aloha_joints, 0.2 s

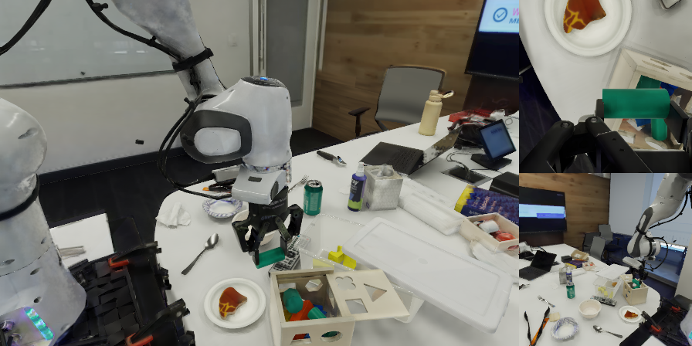R joints 33 12 -43 -154 19 163 69, 406 -106 217, 2 -3 -100, 99 -12 3, 59. Camera 137 -514 651, 46 76 -45, 86 -51 0
[0.581, 0.203, -0.751, -2.680, 0.334, 2.840, 1.199, 0.67]

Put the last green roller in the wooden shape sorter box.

[0.475, 0.273, -0.764, -2.553, 0.442, 2.718, 1.238, 0.21]
